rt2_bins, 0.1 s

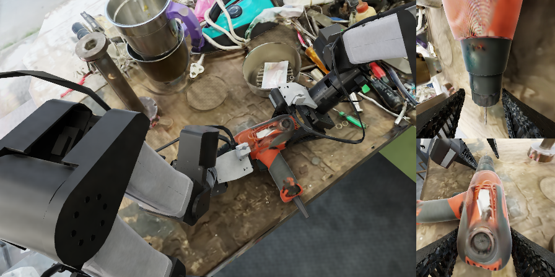R 347 54 40, -32 72 -62, 91 41 -1, 69. L 273 215 40, 61 13 -78, -73 -30 -62, 58. Camera -9 41 677, 46 24 -86, 10 -97 -22

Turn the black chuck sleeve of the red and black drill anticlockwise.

0 128 128 128 128 128 127 103 129 128 127 129 127 128 186
